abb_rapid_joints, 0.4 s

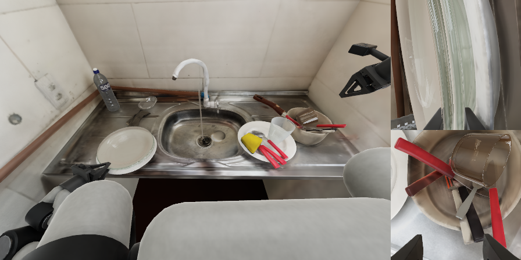R joints 10 95 48 -115 51 78 -57, 475 -439 258, 38 14 -91, 36 -93 0, 37. L joints 34 14 63 -113 -29 -77 -51, 351 375 50, 84 -38 -38, -35 14 -93, 12. Torso joints 707. Base. Camera 64 62 523, 70 -1 -72, -2 -100 -1
T_ROB_R: MoveAbsJ [9.5,95.0,48.1,-115.3,51.0,78.2,-56.8], vmax, fine, tool0;
T_ROB_R: g_MoveTo 37.2;
T_ROB_L: MoveAbsJ [34.0,13.8,62.6,-112.6,-28.5,-77.0,-50.6], vmax, fine, tool0;
T_ROB_L: g_MoveTo 11.5;
Set_torso [706.9];
Set_base [0.0,0.0,0.0];

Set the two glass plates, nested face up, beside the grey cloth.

T_ROB_R: g_MoveTo 38.5;
T_ROB_L: MoveAbsJ [36.3,16.7,62.6,-115.7,-23.1,-73.0,-52.8], vmax, fine, tool0;
T_ROB_L: g_MoveTo 0.0;
